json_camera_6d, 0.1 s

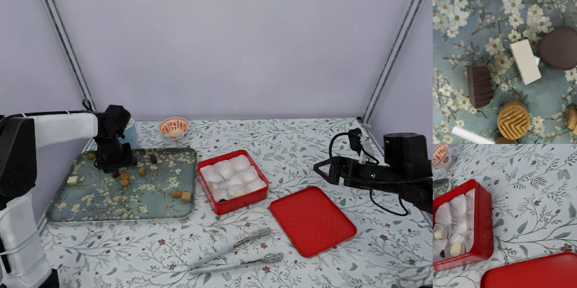R 300 69 680, -50 -5 87, 85 17 50, 92. L -314 81 838, -11 54 84, 93 -25 28, 40. Camera 667, -3 -75 -66
{"right": {"position": [0.300, 0.069, 0.680], "rotation": [0.174, -0.984, 0.042, 0.850, 0.171, 0.499], "gripper": 0.092}, "left": {"position": [-0.314, 0.081, 0.838], "rotation": [-0.364, -0.805, 0.468, 0.925, -0.254, 0.283], "gripper": 0.040}}

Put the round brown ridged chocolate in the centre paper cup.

{"right": {"position": [0.300, 0.069, 0.680], "rotation": [0.173, -0.984, 0.040, 0.850, 0.169, 0.500], "gripper": 0.092}, "left": {"position": [-0.311, 0.091, 0.858], "rotation": [-0.363, -0.813, 0.456, 0.926, -0.261, 0.271], "gripper": 0.041}}
